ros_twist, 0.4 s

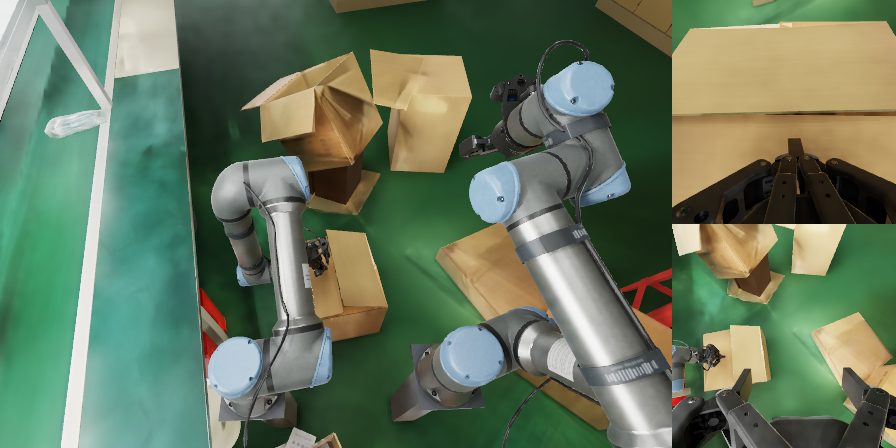R 375 -312 1162, 47 -1 -88, 0 -100 1, 88. L 485 65 433, 7 -42 -90, -99 -16 0, 1. Camera -176 49 1725, 56 -3 -83, -5 -100 0

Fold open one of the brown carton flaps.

right_twist: {linear: {x: 0.000, y: 0.000, z: 0.000}, angular: {x: 0.00, y: 0.00, z: 0.00}}
right_gripper: {position: 0.088}
left_twist: {linear: {x: 0.006, y: 0.008, z: -0.006}, angular: {x: -0.09, y: 0.00, z: 0.00}}
left_gripper: {position: 0.000}
